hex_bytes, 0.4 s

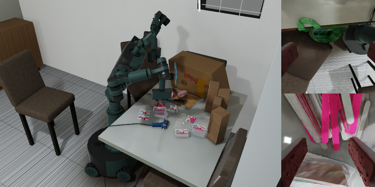R 164 1216 1616, -1 100 1, 100 0 10, 44. L 122 1052 1990, 2 100 -2, -60 -1 -80, 78. Base. Head -8 63. Camera 1271, 0 56 83, 100 0 0

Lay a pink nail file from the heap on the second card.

7BD7E08B37FC805877CB080080080080080080017C800800800800800
